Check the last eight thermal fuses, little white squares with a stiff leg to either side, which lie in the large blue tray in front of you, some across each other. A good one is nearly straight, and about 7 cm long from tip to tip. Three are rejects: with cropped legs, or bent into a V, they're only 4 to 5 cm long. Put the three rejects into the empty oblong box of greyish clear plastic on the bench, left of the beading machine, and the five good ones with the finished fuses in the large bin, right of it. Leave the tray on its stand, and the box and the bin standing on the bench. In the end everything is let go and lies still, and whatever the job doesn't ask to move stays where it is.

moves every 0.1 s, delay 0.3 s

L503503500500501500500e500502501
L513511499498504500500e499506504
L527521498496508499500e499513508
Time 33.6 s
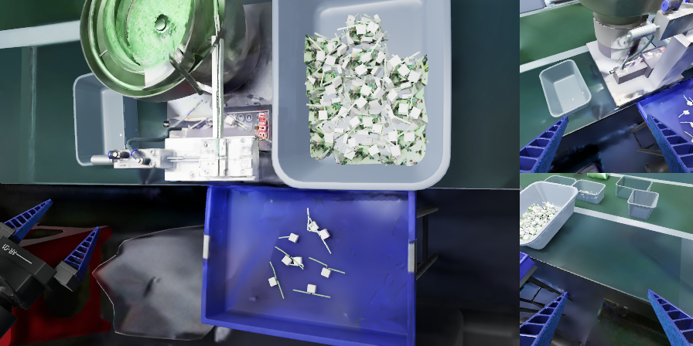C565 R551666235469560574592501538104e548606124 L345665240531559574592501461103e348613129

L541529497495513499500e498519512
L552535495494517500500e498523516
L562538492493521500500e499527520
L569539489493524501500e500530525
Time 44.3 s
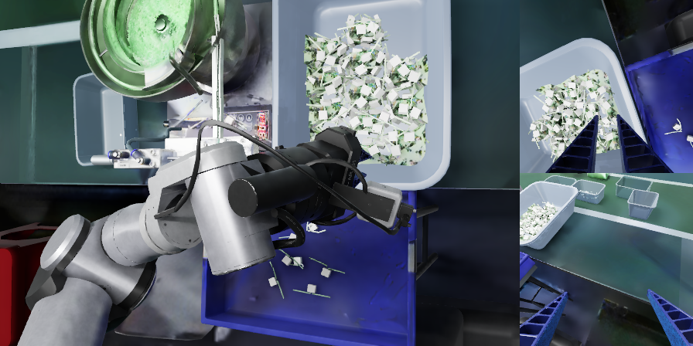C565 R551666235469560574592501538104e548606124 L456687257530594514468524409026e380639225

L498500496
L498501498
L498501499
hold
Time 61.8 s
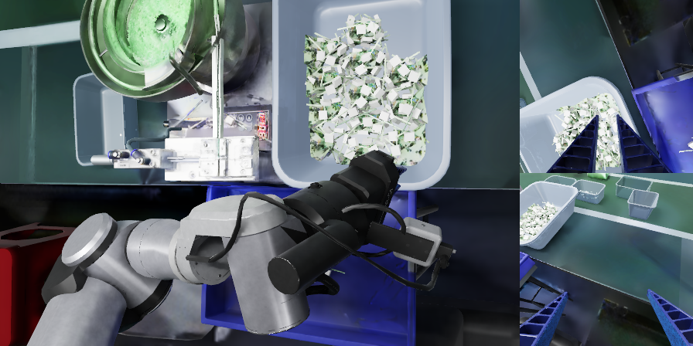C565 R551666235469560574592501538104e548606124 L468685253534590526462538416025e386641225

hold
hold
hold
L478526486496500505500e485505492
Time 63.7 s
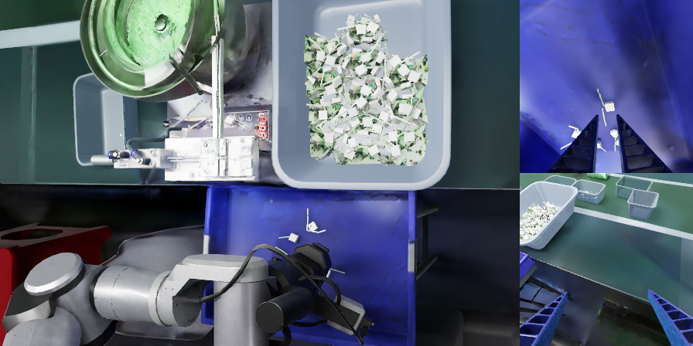C565 R551666235469560574592501538104e548606124 L429719214507600497456501410025e363644210

L500509498e502499504
L500506499e501498505
L499504500
L499505500
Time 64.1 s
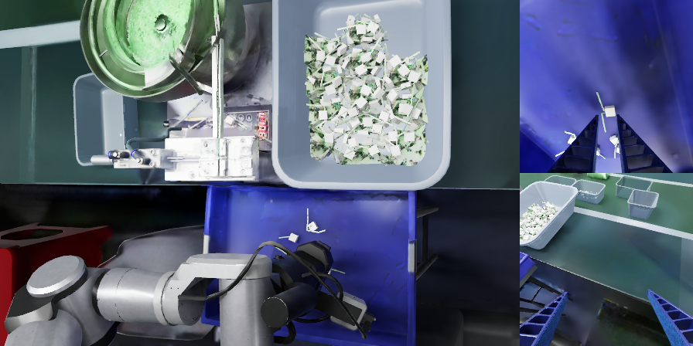C565 R551666235469560574592501538104e548606124 L429723214507600497457501410025e363645209

L500504500499500500475
L500502499499500500475
L500501499500500500482
L500501499500500500482
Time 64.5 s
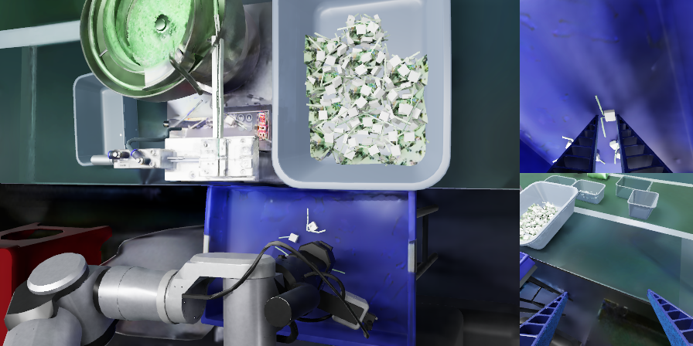C565 R551666235469560574592501538104e548606124 L429725214507600497457500410021e363644210

L500501499500501500482
L500495499
L500490499
L501486500
L501485501
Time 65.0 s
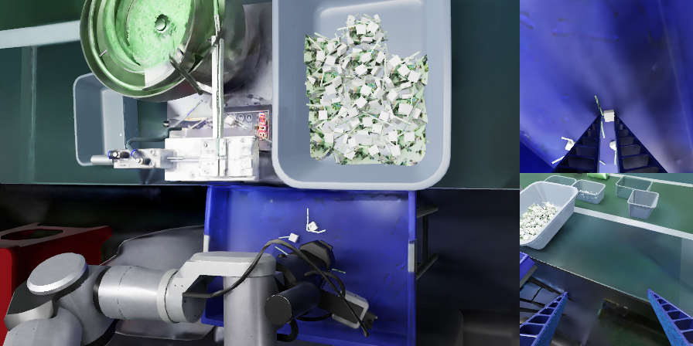C565 R551666235469560574592501538104e548606124 L429725214507600497457500410018e363644210

L500491501
L500497500
hold
hold
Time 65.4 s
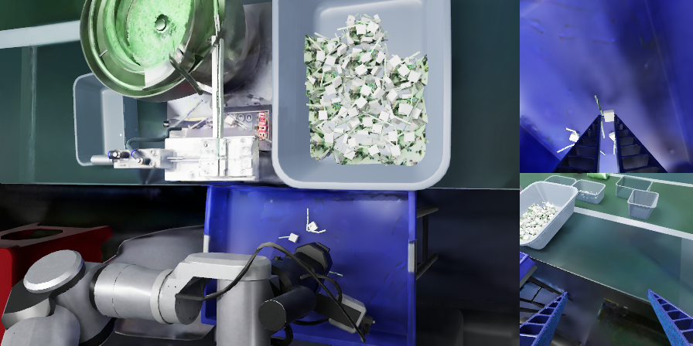C565 R551666235469560574592501538104e548606124 L429720214507600497456500410018e363644211

hold
L507490513501499499490e504497508
L525462543505499495490e511487526
L545426571510500489490e519474543
L554402574512503485490e524464549
L549401556511506486490e523462542
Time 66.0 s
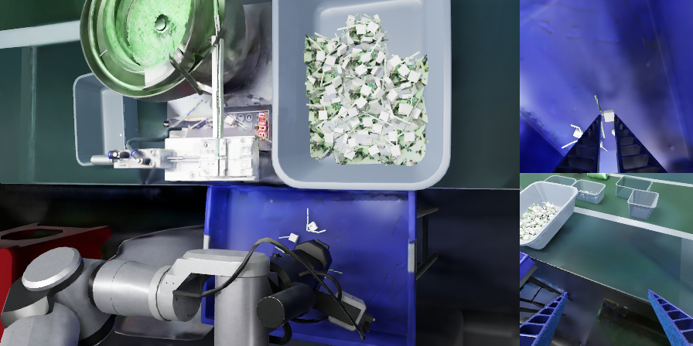C565 R551666235469560574592501538104e548606124 L431716218508600497457501410018e365641214

L532429531508505491490e517472527
L513470512504502496490e507488511
L502494502
hold
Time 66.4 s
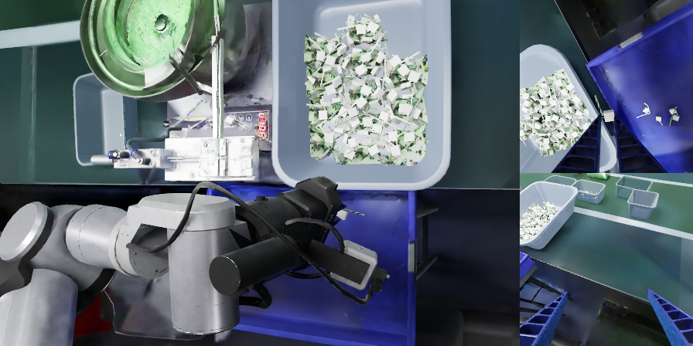C565 R551666235469560574592501538104e548606124 L449680243525596510455521413018e372630230

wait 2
L503502505e502503499
L510508518502499498490e507511495
L515517534504496497490e512520489
L514528543504494499490e518526485
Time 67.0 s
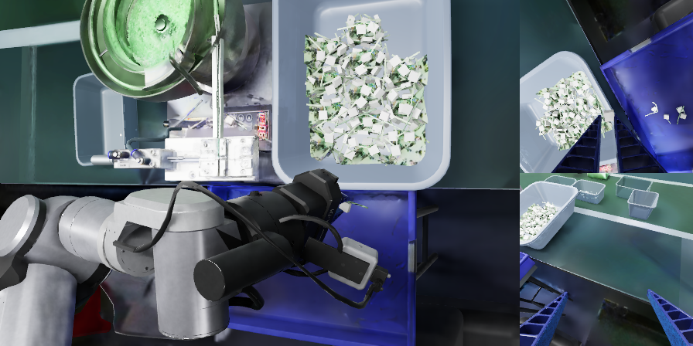C565 R551666235469560574592501538104e548606124 L451676245527595512454524414018e374628232

L507537546503494501490e522529481
L497545540502494504490e521528478
L489547530501495507490e520524479
L488542517500497507490e517518482
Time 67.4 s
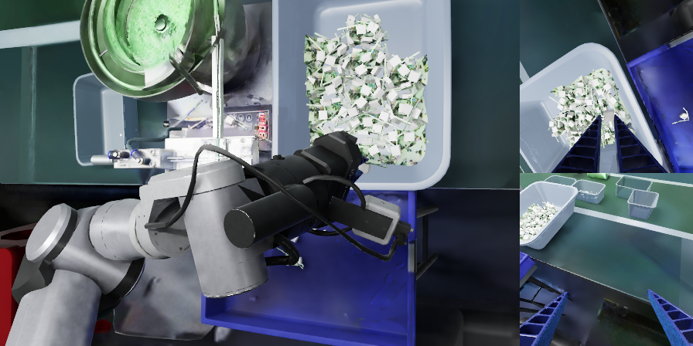C565 R551666235469560574592501538104e548606124 L457684260528594520459531414018e380636228

L491528508499498505490e510511488
L496512502e504505495
L499502501
hold
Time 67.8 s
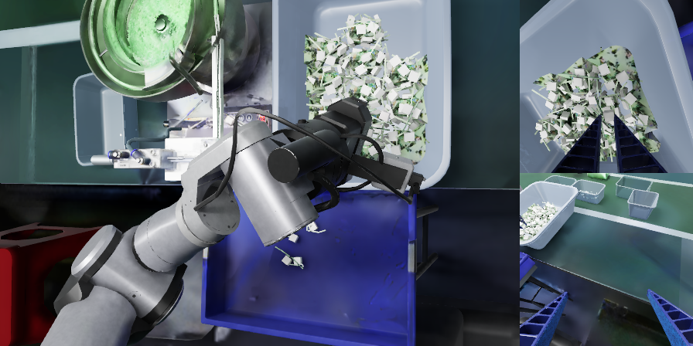C565 R551666235469560574592501538104e548606124 L453700271519595524461530413018e387644221

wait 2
L500497500500500500514
L500493500500500500509
L500494500500500499506e494493507
L501497501e494494507
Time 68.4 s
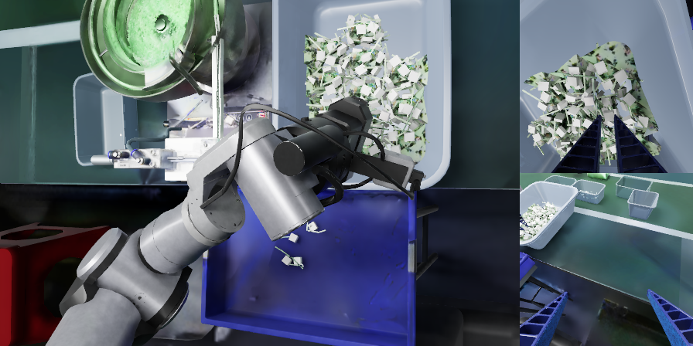C565 R551666235469560574592501538104e548606124 L452702271518596523461528413019e388645220

hold
hold
hold
L501497497e498499500
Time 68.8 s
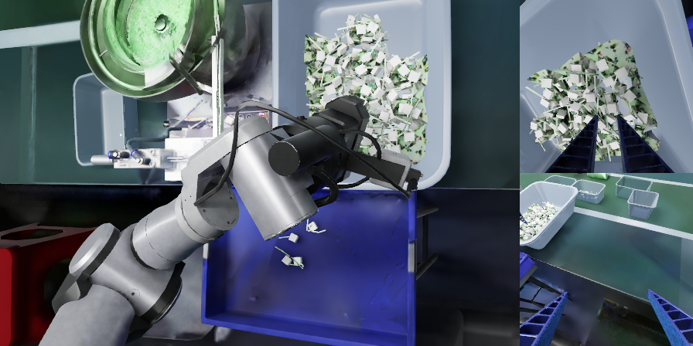C565 R551666235469560574592501538104e548606124 L452700272519596523461529412027e387644222

L501489491500502498500e492498501
L501479482500506496500e483496502
L499473473499508495500e478493503
L496470465498510496500e475492503
L492471461499511497500e475491502
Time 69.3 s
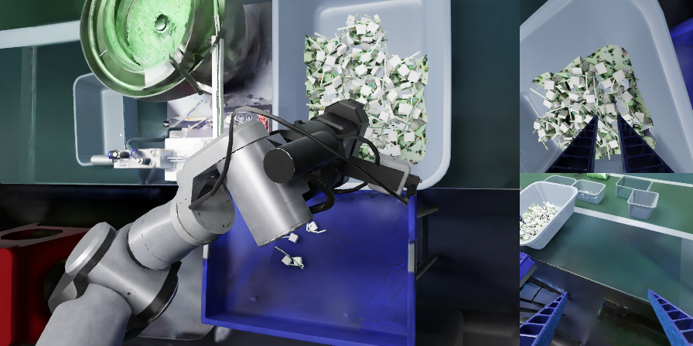C565 R551666235469560574592501538104e548606124 L453697269521595522460529413027e384643222

L490475461499511498500e476491501
L490481465499510499500e481492500
L493489478499506500500e488495500
L497496491e495498500
